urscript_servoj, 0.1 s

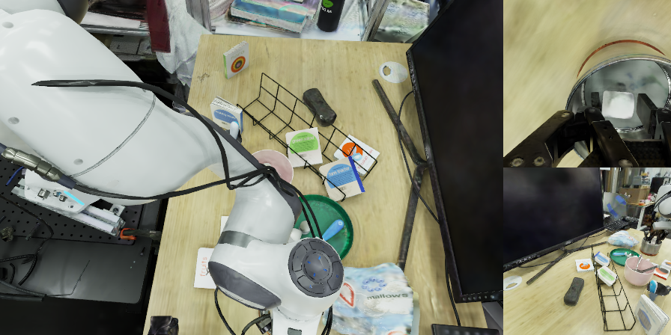R joints -35 27 7 -118 -13 145 33, 519 -290 61, -3 -8 -100, 77 63 -8, 41. Camera 456 -337 797, -3 46 -89, 100 7 0
servoj([-0.6073, 0.4665, 0.1224, -2.0653, -0.2296, 2.5377, 0.5713])
rq_move(137)

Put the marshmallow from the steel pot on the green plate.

servoj([-0.5804, 0.5137, 0.0957, -2.0361, -0.2627, 2.5663, 0.6209])
rq_move(138)
